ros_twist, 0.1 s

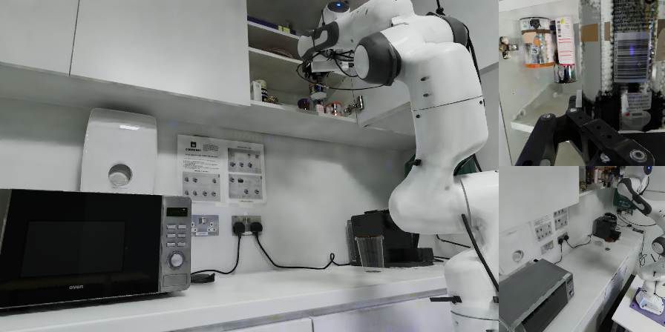R 539 -127 797, 91 -40 -14, 40 92 0, 73. Camera -349 605 119, 88 -40 26, -40 -91 -4

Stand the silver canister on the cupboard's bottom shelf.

twist: {linear: {x: 0.135, y: -0.058, z: -0.009}, angular: {x: 0.01, y: 0.01, z: 0.05}}
gripper: {position: 0.032}
